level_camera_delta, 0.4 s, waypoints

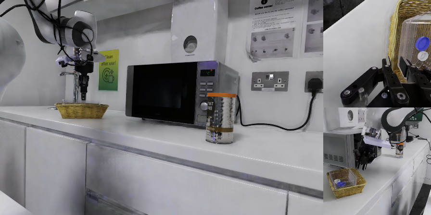R -342 17 901, -10 95 28, -36 -30 89, 25. Camera 116, 0 5 100, 100 -5 0

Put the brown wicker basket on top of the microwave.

R501491496501499501499
